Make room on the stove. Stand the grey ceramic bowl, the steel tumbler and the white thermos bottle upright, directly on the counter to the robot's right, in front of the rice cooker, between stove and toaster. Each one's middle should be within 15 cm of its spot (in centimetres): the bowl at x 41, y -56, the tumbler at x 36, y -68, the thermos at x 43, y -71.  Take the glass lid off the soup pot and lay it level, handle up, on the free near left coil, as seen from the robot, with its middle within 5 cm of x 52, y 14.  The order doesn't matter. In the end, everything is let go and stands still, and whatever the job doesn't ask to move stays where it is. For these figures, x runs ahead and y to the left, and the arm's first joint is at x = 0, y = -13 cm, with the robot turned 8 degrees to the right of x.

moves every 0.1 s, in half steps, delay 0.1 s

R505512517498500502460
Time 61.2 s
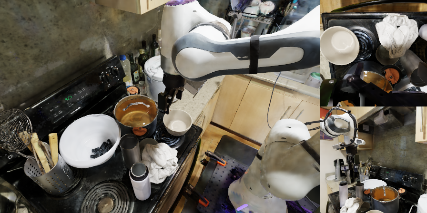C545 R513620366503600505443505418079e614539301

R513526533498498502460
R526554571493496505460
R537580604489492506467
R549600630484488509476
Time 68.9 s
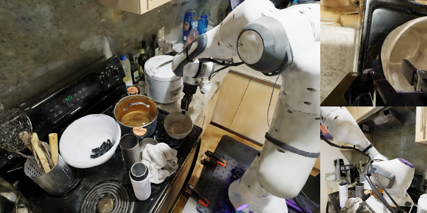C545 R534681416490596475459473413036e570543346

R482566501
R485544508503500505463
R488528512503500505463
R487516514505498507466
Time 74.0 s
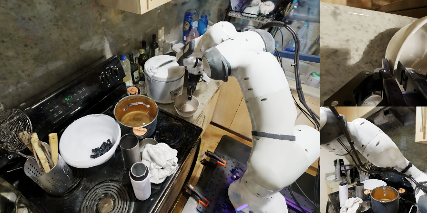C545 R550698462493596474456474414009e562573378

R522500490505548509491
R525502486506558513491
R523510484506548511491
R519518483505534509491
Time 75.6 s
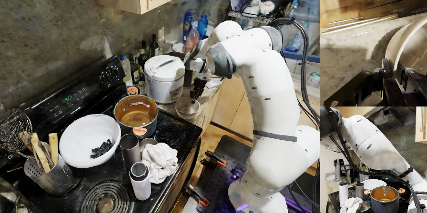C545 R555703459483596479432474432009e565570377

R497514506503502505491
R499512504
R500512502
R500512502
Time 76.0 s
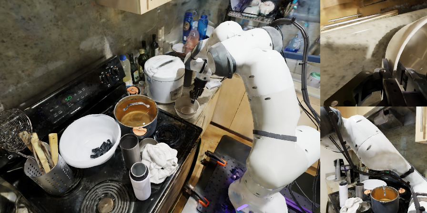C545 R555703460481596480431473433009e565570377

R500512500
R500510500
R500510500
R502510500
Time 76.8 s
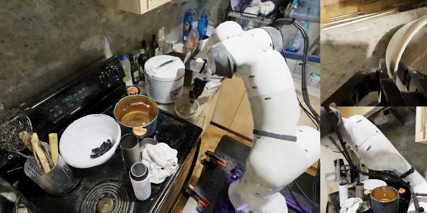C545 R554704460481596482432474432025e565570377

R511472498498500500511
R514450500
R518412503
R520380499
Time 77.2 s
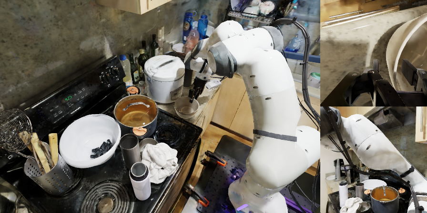C545 R554701462480597484432474432036e566567376

R500362462494496497500
R480358424495496495500
R452374378495494491500
R431392342496492489500
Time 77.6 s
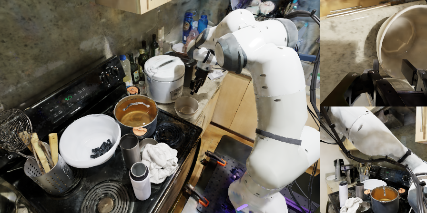C545 R553685461479597485433474430036e569560369

R422406323498492488500
R425414321502492488500
R431416322506492489500
R436416325506490489500
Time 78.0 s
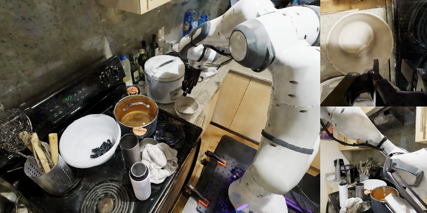C545 R536670438484597484437477426036e573545350

R436416329508490489500
R435416333510490491500
R434418339510490491500
R436420341512488490500
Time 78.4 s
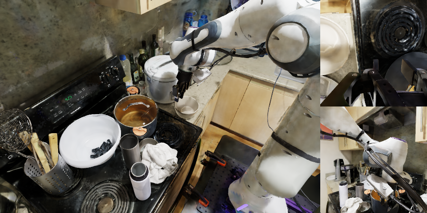C545 R523659417487598486442481421036e581537334

R435424345512488490500
R434428349512490490500
R432436353510490488500
R431442356510490488500
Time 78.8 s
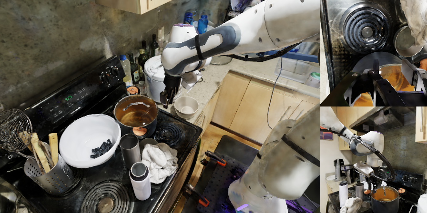C545 R508647395490599491448487416036e590535322

R426452360509490485500
R422460363509492485500
R412476372507492485500
R403486380507494485500
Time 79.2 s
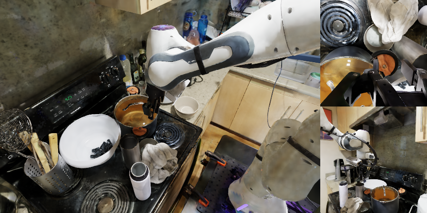C545 R492640372492600496454493411036e593534316

R394506395507494485500
R384524405507496485500
R395552427505498485500
R405572448504502487500
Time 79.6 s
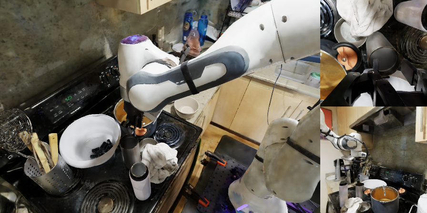C545 R476640352495600498459496409036e587534316

R435574477504504489500
R460568499504504490500
R480542511505504493500
R491520517505504495500
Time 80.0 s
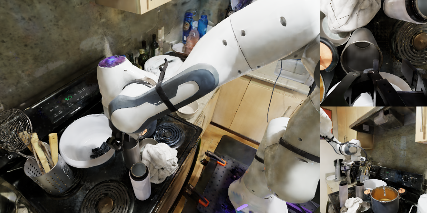C545 R466651345498600497460497409036e575536319

R495504515505504495500
R498498514505504495500
R500498514505504495500
R502500512505504495500
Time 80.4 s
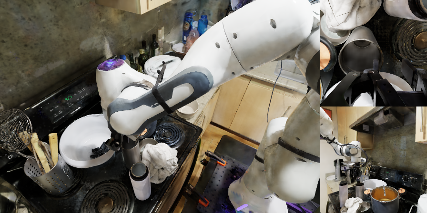C545 R465652345498600498459497409036e573536320

R502500511503504494500
R503502507501502494500
R504502503
hold
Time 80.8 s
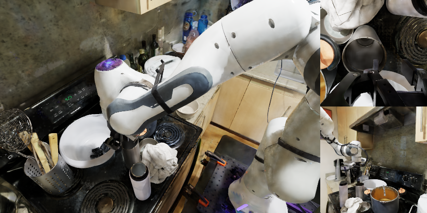C545 R465652347499600500458499409036e573536320

hold
hold
hold
hold
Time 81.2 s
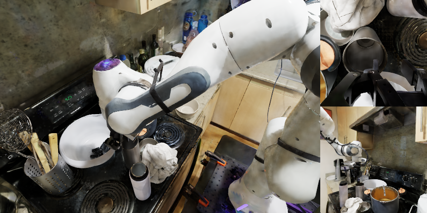C545 R465652346500600499458500409036e571537321

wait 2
R500522500
R498544502
R493570503
R489588504
R489582506
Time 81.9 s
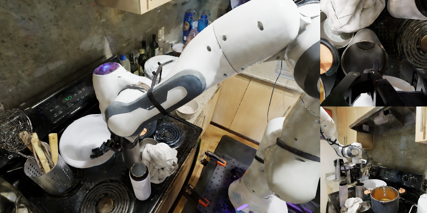C545 R465658346502600499458500409036e568538322

R491568505
R491542505503500507463
R493522503503500507463
R496508501503500507466
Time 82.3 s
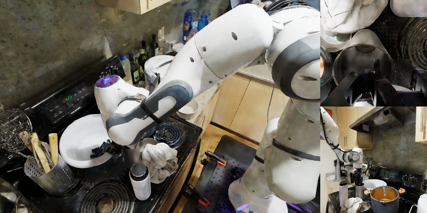C545 R464667347503600498458500409026e563539324

R498504502503502507474
R498502502503502507482
R500504502503500507491
R502504500501500504494
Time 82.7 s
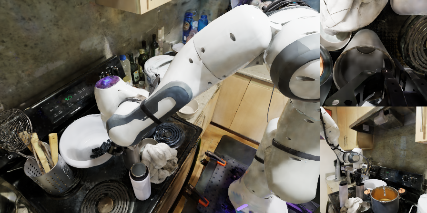C545 R464667347502600499458500409006e563540324

R504504501501500504494
R505488495502500502494
R508474491
R511434484
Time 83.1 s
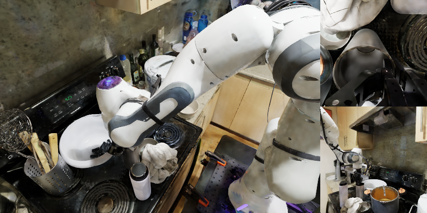C545 R464667347500600500458500409006e564539324

R512396478
R514346476
R516310476
R512306480
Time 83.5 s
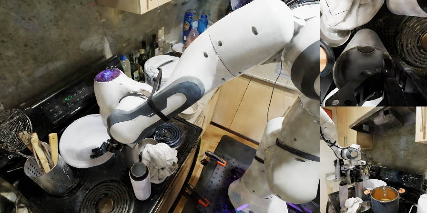C545 R464655345499600501458500409006e570537321

R509316483
R508360487
R506398489
R502440488495500495494
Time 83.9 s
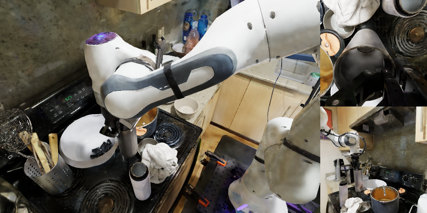C545 R465629344498600502458501409006e581535317

R500466490495500495494
R500480490495500495494
R500482490495500495494
R500482490495500495494
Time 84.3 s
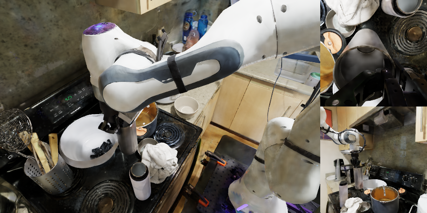C545 R466627344498600502458501409006e582535316

R500482490495500495494
R497484491494500497494
R495490493
R496496497
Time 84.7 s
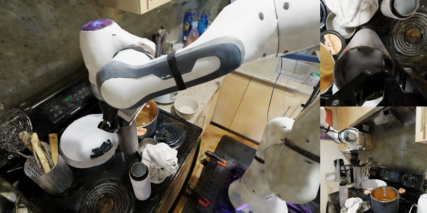C545 R466625343500600501457500409006e582535316

hold
R500504502
hold
hold
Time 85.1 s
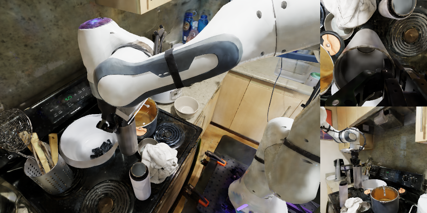C545 R465625343500600500457500410006e582535316

hold
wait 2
R522496504
R545496508
R595492516
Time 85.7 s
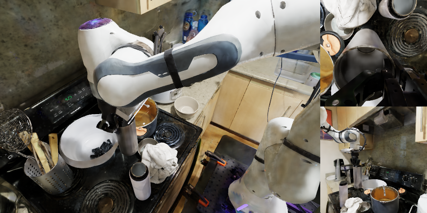C545 R466625343500600499457500410006e583535316

R640492524
R673494545
R686498562
R678506587
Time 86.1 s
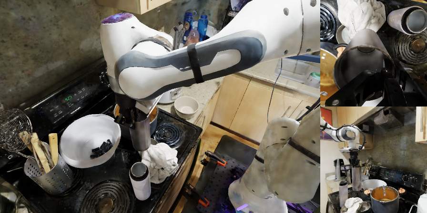C545 R484624350502600499457500410006e594535312

R665516605
R643526624
R625532637
R609536644
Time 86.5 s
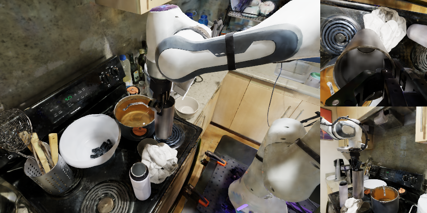C545 R504625366500600498456498410006e606536309

R596538650506496501494
R589538655506496501494
R582540660506496501494
R578540663506498499494
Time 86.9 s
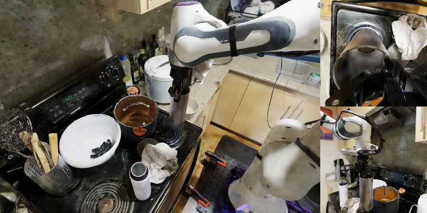C545 R520629387499600497457497410006e607536310

R577536669507498497494
R576536673507496497494
R576536677507496497494
R577536679507496495494
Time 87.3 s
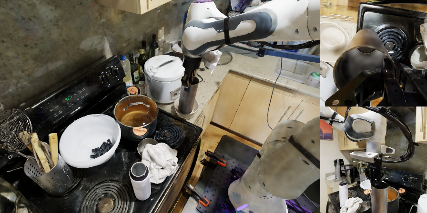C545 R534633410498600497457497410006e601535318

R576536677505498495494
R572536676
R571538678
R573538683
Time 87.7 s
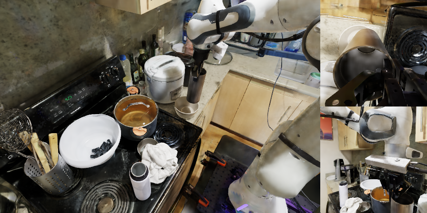C545 R547637433499600498457497410005e591536330

R575538683505498497494
R577538683505498495494
R579538682503496494494
R578548675501496494494
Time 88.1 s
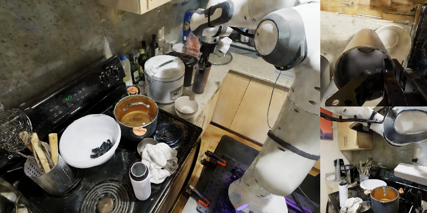C545 R559642458497600500457498410006e579542346

R577560671499496494494
R561590640499498494494
R546616613499498494494
R523626571499498494494
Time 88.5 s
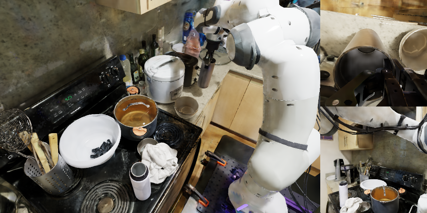C545 R572654481498600499457498410005e572555366

R507622544
R499594530505498497494
R496568524507498497494
R499540520509498497494
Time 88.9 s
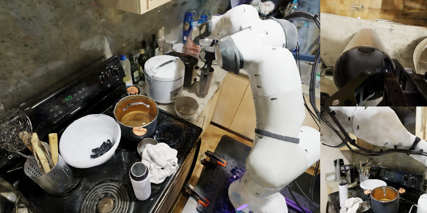C545 R573670484499600496457496410005e570564375

R501526518508498499494
R501518516508498499494
R504516513506500499494
R504516513507500497494
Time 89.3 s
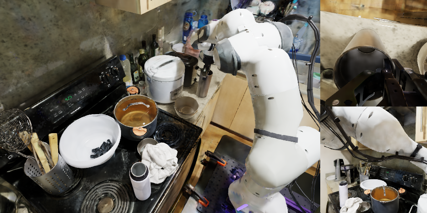C545 R573675485499600497458496409005e570567376

R502518512507500497494
R502514512507500497494
R502514511507500497494
R502514511507500497494
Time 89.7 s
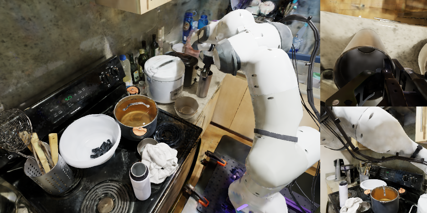C545 R573676485499600497458497409005e570567377

R502514511507500497494
R502514511507500497494
R505514509507500497494
R503514505
R504512499
R505512497
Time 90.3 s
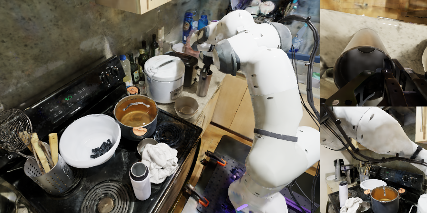C545 R573676487500600500458499409005e570567377

R503510494
R503510492
R501510492
R501510492
R501508494498500500530
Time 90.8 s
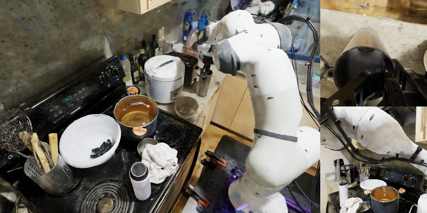C545 R573677487500600500458500409005e570567377

R501504496498500500530
R500500498498500500529
R500494500500500500522
R498466502500500500514
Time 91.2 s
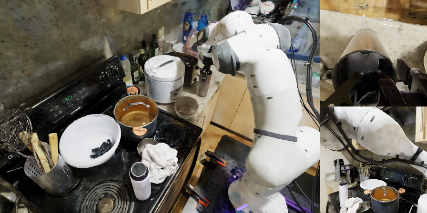C545 R573678487500600499458500409025e569568377

R498442502500500500506
R497404495
R494372485
R478368439496500499540
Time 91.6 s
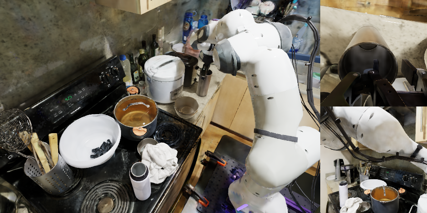C545 R572673488499600501458501409036e570566376

R460376400494502497540
R440406354494502497540
R425434319492504497533
R420454300494504497525
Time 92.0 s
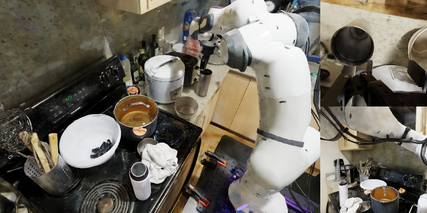C545 R565657480499600501459501409057e571556366

R423464296496504497517
R427466297498504498510
R430466300
R430464302
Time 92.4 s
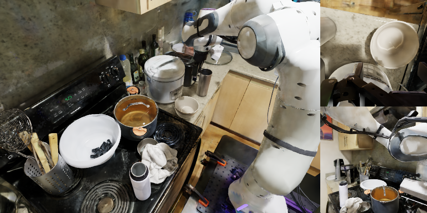C545 R551653455501600499459499409079e575543348

R429464306
R431464310
R432464314
R434466316506504501500
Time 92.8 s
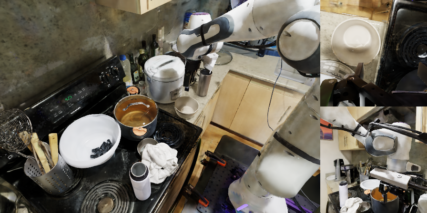C545 R537649428501600497459498409079e585536332

R435468321506504501500
R436468325506504501500
R438468329504504501500
R439470333504504499500
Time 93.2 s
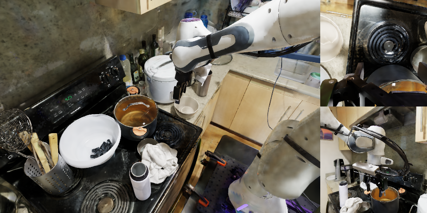C545 R523646402500600498459498409079e595535320

R439470333504504499500
R439470333502506498500
R437470331500506498500
R437470331498506498500
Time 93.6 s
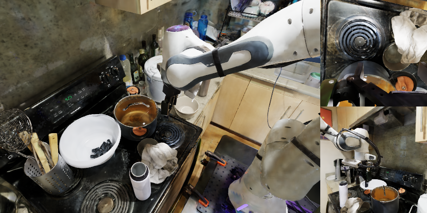C545 R508642375499600500460500408079e602535311

R439470332498506498500
R439470333498506498500
R439472335498506498500
R438478339497506495500
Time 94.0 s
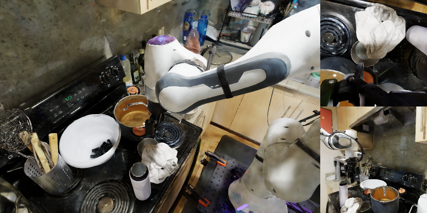C545 R497639352498600501460500408079e604536308

R433482343497506495500
R438502364497506495500
R442522385497506495500
R458536426499508496500
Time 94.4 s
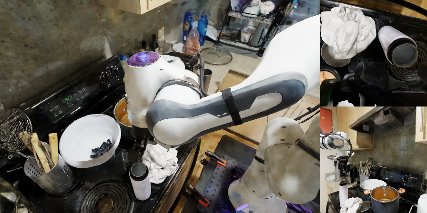C545 R488638328498600501461500408079e602535307

R471544459499508496500
R481528483497506495500
R489512494498506498500
R492498497498506498500
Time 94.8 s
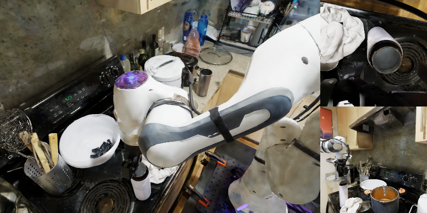C545 R484645321500600500460500408079e596535308

R494492497
R494490497
R496490497
R498492498
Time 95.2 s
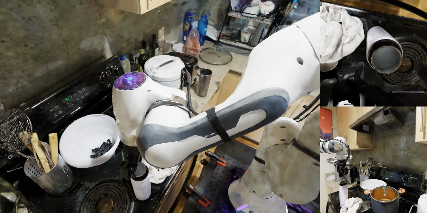C545 R483645321499600500459500409079e595535309

R500496498
R504498499
R506500499
R506500501
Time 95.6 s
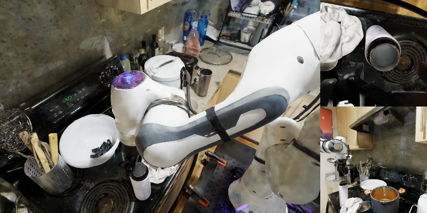C545 R482644321499600500458500409079e595535309

R504498501
hold
hold
hold
